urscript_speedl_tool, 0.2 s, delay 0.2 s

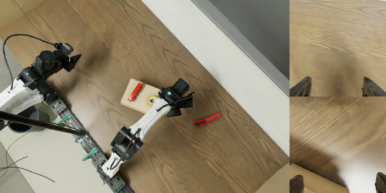R 146 1096 198, 23 97 0, 12 -3 -99, 63. L -341 1032 457, 55 47 69, 78 0 -62, 44. Camera 1225, 0 97 23, 100 0 0

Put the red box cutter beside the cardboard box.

speedl(in_tool([0.113, 0.077, 0.056, 0.08, 0.05, -0.19]), a=5) # right
rq_move(107) # right
speedl(in_tool([0.000, 0.000, 0.000, 0.00, 0.00, 0.00]), a=5) # left
rq_move(140) # left
